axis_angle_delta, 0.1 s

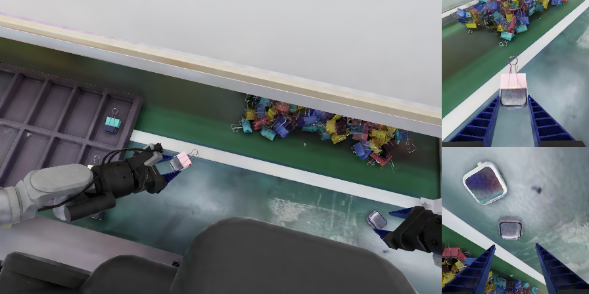R 294 -400 53, 15 19 -97, -81 59 0, 67. L 304 207 82, 55 -57 -61, -71 -70 1, 45. Camera 130 26 876, 31 8 -95, 25 -97 0

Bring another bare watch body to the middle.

right position: -0.1 -0.7 -0.1; rotation: 0.03 0.01 -1.00 1.5; gripper: 6.7
left position: 0.2 0.8 0.1; rotation: 0.09 0.02 1.00 0.9; gripper: 0.0
